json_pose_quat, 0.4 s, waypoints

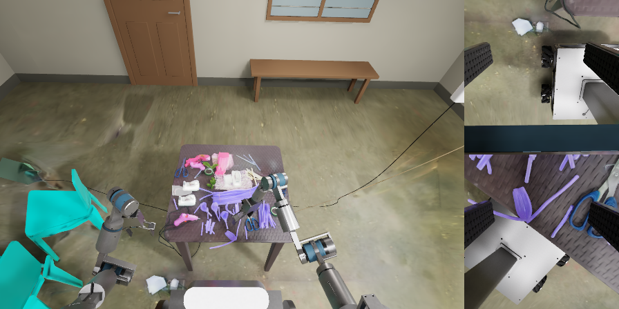R 523 -72 115, 0 25 -97, 56 -80 -21, 93. L 412 396 181, 0 -2 -100, 1 -100 2, 93. Camera -52 4 1290, 66 -2 -75, 0 -100 2
{"right": {"position": [0.523, -0.072, 0.115], "rotation": [0.122, -0.948, -0.290, -0.037], "gripper": 0.093}, "left": {"position": [0.412, 0.396, 0.181], "rotation": [0.010, 1.000, 0.006, 0.000], "gripper": 0.093}}

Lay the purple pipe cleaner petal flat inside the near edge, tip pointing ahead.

{"right": {"position": [0.492, -0.009, 0.044], "rotation": [0.006, -0.927, -0.375, 0.000]}, "left": {"position": [0.412, 0.395, 0.181]}}
